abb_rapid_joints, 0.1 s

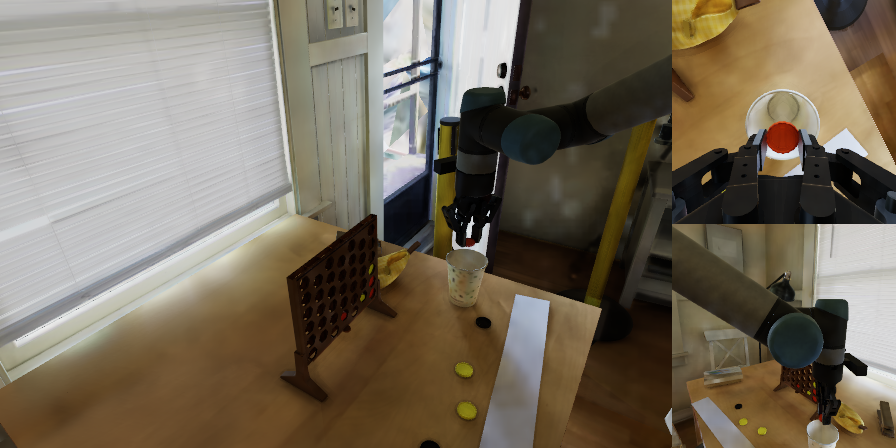R joints -223 -65 98 -123 -90 -3, 536 -322 169, 0 0 -100, -65 -76 0, 28. Camera 402 486 633, 43 -77 -47, -88 -46 -6
MoveAbsJ [-223.4,-65.0,97.6,-122.7,-90.1,-2.8], vmax, fine, tool0;
g_MoveTo 28.4;

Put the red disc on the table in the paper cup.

MoveAbsJ [-223.3,-63.5,98.5,-124.7,-90.1,-2.7], vmax, fine, tool0;
g_MoveTo 0.0;
